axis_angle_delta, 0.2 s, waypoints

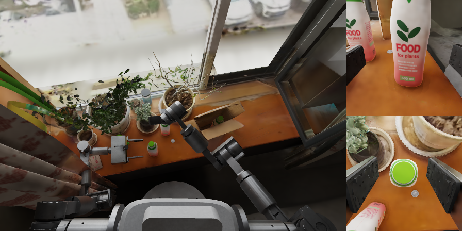R 554 67 217, 41 6 -91, 14 -99 0, 52. L 410 210 93, 12 -99 -11, -99 -12 1, 94. Camera 71 20 1309, 42 0 -91, 1 -100 1

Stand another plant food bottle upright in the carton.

right position: -0.1 0.3 0.0; rotation: 0.92 -0.39 -0.05 0.2
left position: 0.0 0.0 0.0; rotation: -0.31 0.24 0.92 0.1
